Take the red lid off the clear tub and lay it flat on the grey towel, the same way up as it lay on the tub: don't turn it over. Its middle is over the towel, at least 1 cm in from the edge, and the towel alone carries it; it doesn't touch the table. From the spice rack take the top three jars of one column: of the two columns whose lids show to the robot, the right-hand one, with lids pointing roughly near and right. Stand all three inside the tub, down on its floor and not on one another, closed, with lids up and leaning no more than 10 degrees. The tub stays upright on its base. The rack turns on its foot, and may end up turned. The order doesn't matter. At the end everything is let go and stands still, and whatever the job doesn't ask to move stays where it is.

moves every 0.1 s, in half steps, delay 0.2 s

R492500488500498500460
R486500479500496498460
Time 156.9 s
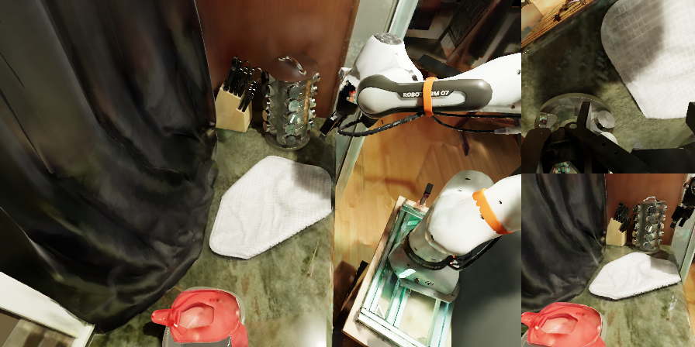C551 R560668429478597511434494425088e652579335

R465500447500492498460
R446500419501488496466
R424500384499484496476
R411498359499482494485
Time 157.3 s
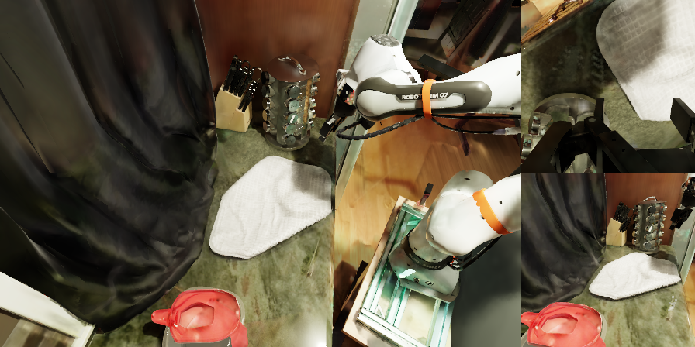C551 R557669426479597511436495423060e652579335

R405496344497480493495
R406496340497480493500
R408496340497480493500
R409498344497480493500
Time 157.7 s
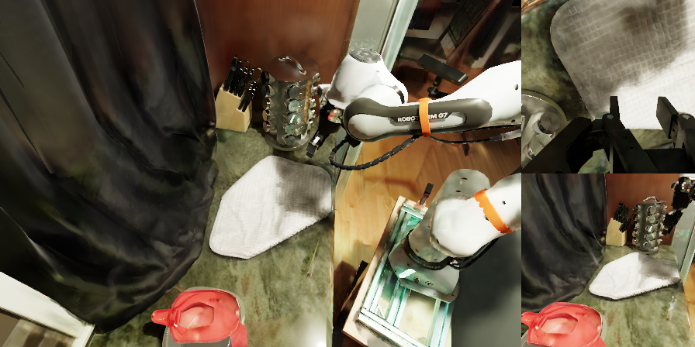C551 R543670406481598509445497417040e652579335

R407498346496478491500
R400498349496478489500
R394498350494478489500
R391498347494480489500
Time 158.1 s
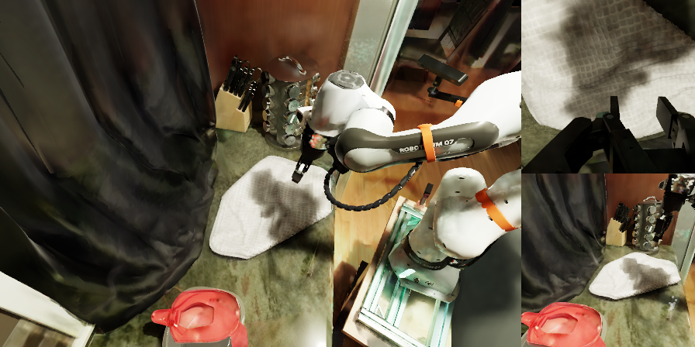C551 R530670382483598508456499410040e650578336

R389500347494480489500
R389500345494480487500
R389502345494478487500
R389502345494478487500
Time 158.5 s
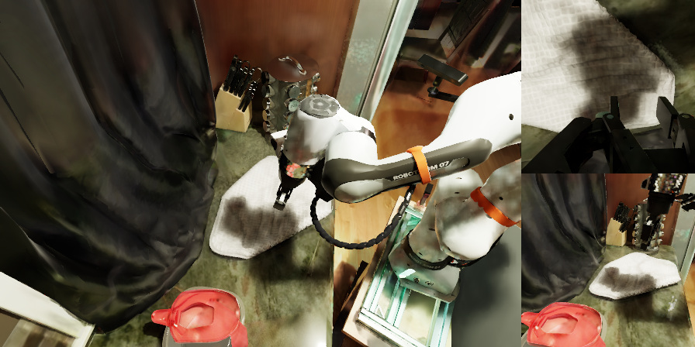C551 R516670359485599506467501405040e641576338

R389502347497478485500
R388502349499478486500
R386502348499478486500
R384502348499478486500
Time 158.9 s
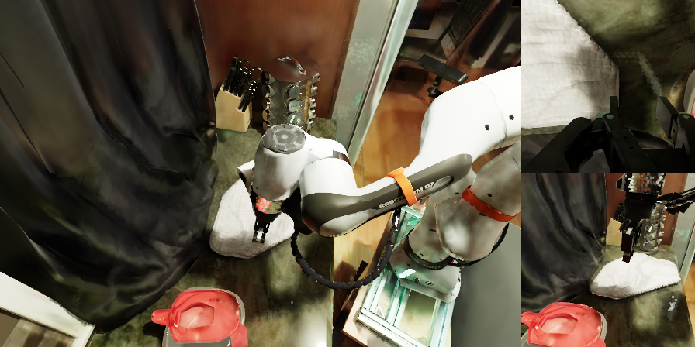C551 R502671335488599503480501402040e625575341

R384502348499480486500
R382502347499480486500
R384502350498480487500
R385502352498480487500
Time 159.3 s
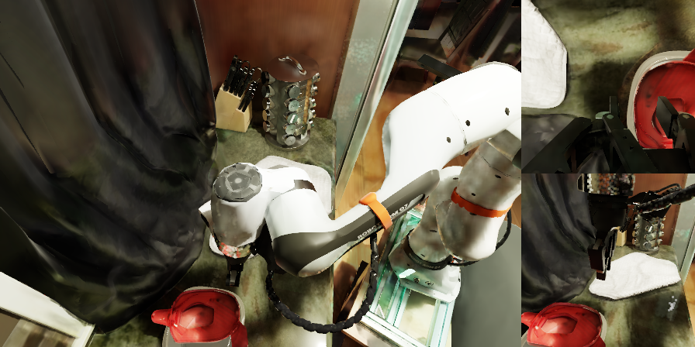C551 R490671315492600502491502400040e608577344

R398502373498484487500
R409502389498488489500
R429502422500492492500
R445498447500496492500
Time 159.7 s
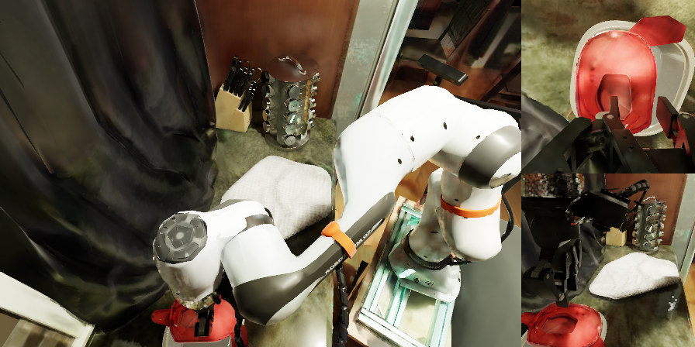C551 R475671291497600501505501400040e586588342

R462494473
R474490487
R484490497
R490490498
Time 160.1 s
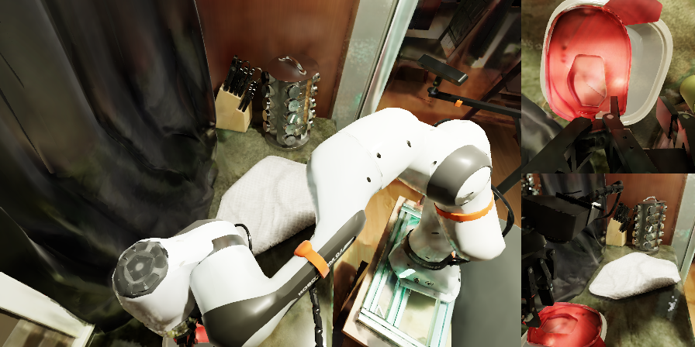C551 R468673282500600500509500400040e575596339

R494490499
R496492499
R496494499
R496498499
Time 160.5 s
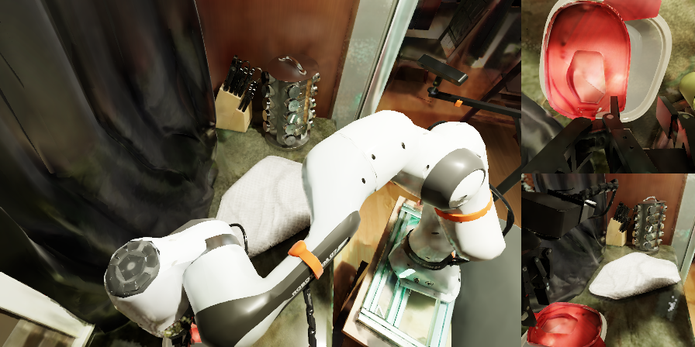C551 R467672282500600500508500400040e573598338

hold
hold
hold
hold
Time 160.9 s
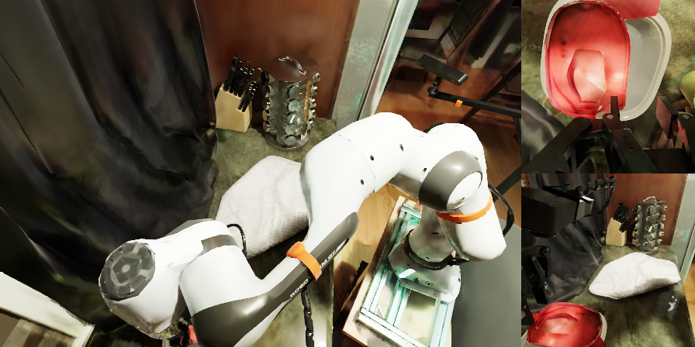C551 R467672282501600501508501400040e572599338

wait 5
R504510501
R504522501
R506558501
R508592501
R506616501
R506628503
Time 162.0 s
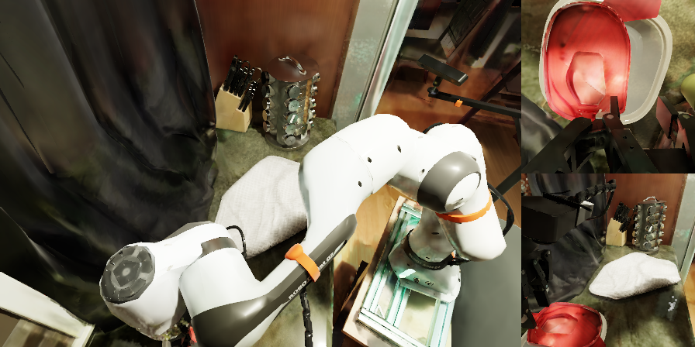C551 R467675282502600501508501400040e572599338

R503606505
R501582506
R499552506499502506500
R499534506499502506500
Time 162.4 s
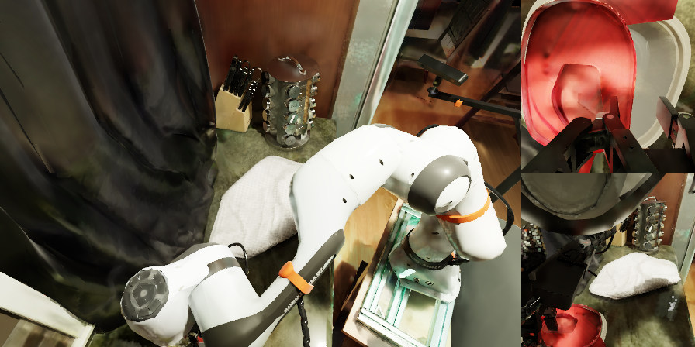C551 R468692281503600502508501400040e570601338

R499518506499502506500
R499512506
R499508506
R499506506
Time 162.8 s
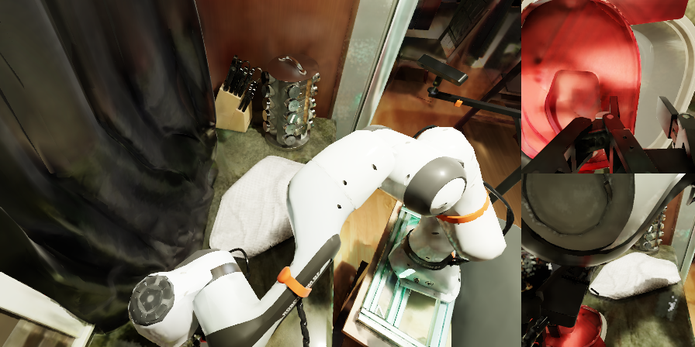C551 R468696281502600502508501400040e569602338

R499506506
R499506506
R500506508
R502502509
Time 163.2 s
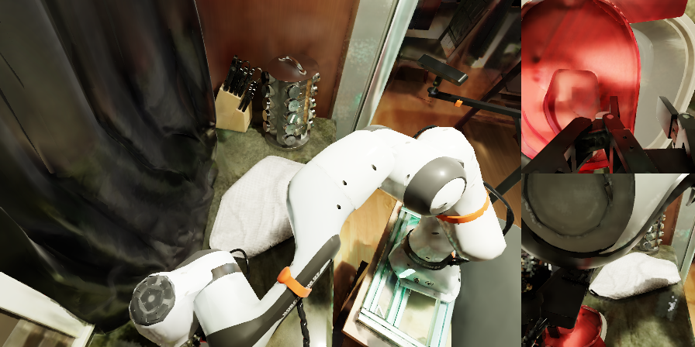C551 R468697281502600501507501400040e569602338

R505496507
R505492505
R504492503
R502496500
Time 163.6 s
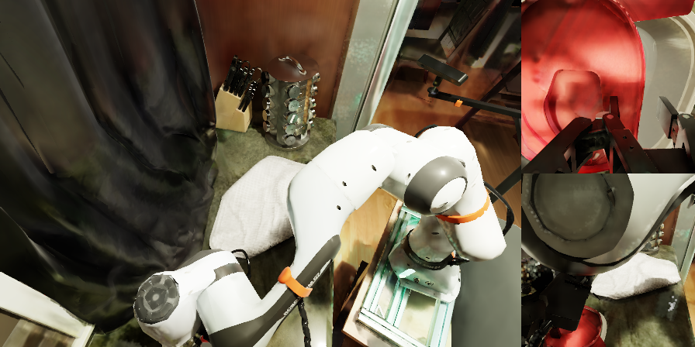C551 R468698282500600501507501400040e569602339

hold
hold
R500504498
hold
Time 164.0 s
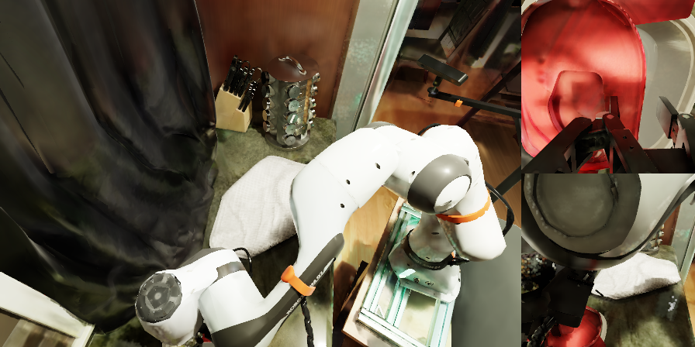C551 R468697282500600502507502400040e570601339

R498502498
R499502496
R499502496
R499502496
R499502496
R499502496498500500460
R499502496498500500460
R499502496498500500464
R498502498498500500473
R500502498498500498483
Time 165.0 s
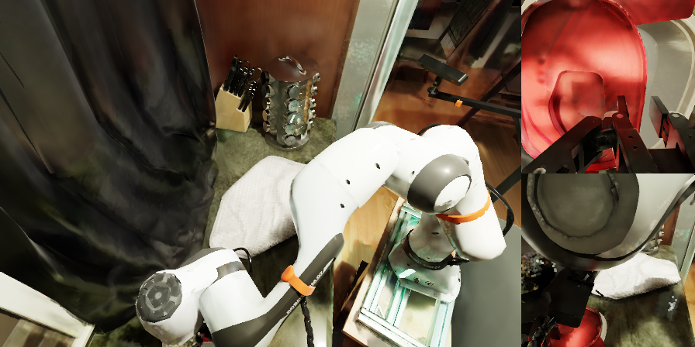C551 R468697282500600501507501400022e570601339

R500502498498500498493
hold
hold
hold
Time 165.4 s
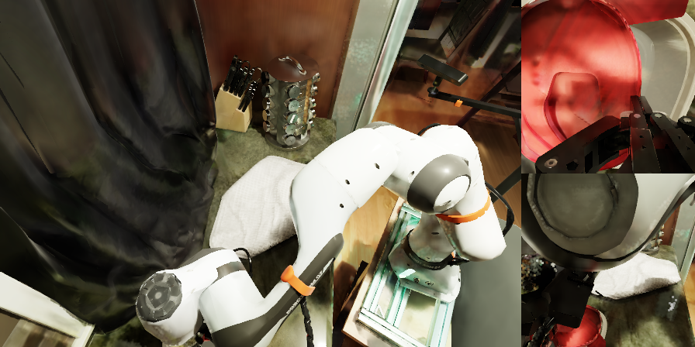C551 R468697282500600501507501400002e570601339

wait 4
R500488498
R500474500
R502440502
R503408507
R512404535502490500498
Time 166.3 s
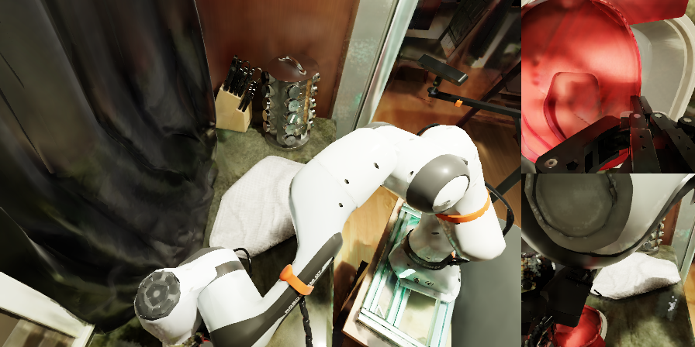C551 R468697282500600500506500400002e570601339

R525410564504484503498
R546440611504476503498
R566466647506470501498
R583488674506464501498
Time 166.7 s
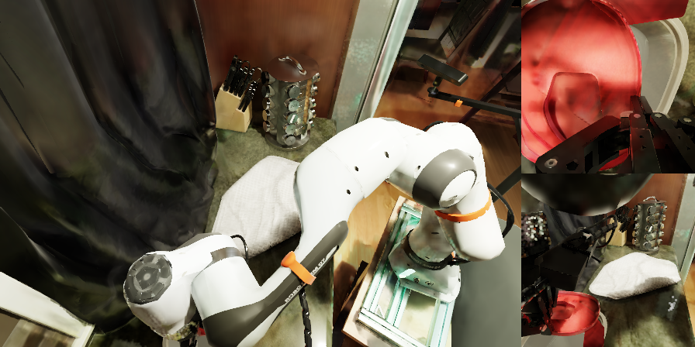C551 R468686284501600498510498401002e573598341

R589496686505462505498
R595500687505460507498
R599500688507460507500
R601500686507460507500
